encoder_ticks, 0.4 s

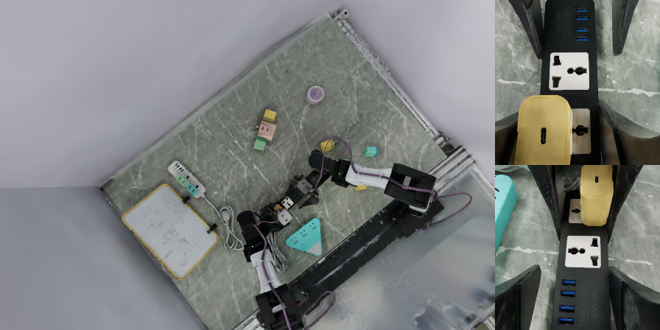R joints 32 118 52 30 -63 -29, 282 34 35, -14 95 -27, 99 13 -5, 68. L joints -16 104 39 9 58 50, 286 89 19, 7 -90 -43, -100 -8 0, 50. Camera 408 153 1347, 6 -5 -100, -61 -79 0
2410,3387,2640,2392,1335,1714,68,1867,3227,2497,2154,2702,2618,50

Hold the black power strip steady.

2422,3443,2635,2498,1373,1741,35,1868,3224,2494,2129,2698,2620,35
